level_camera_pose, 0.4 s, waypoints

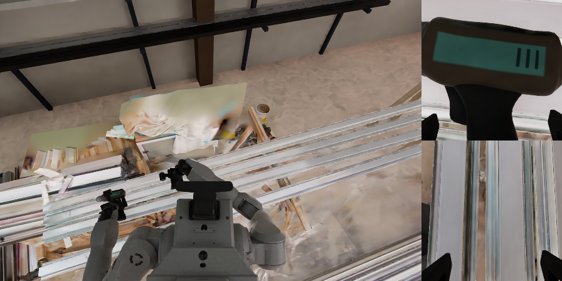R -229 1262 495, -48 86 -14, -30 -1 95, 74. L -565 1333 395, -23 81 54, 91 -1 40, 89. Camera 2291, 1 84 54, 100 -1 0
R443815374452586486470499595074 L359833349477581554591499540089

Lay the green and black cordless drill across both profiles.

R443815374452586486470499595075 L358838349476582553591500541090
